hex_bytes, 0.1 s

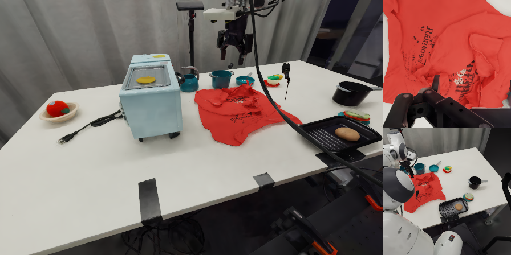R 150 187 643, -1 100 0, -59 0 81, 88. Camera 404, -2 62 78, 100 3 0

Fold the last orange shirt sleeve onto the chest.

done
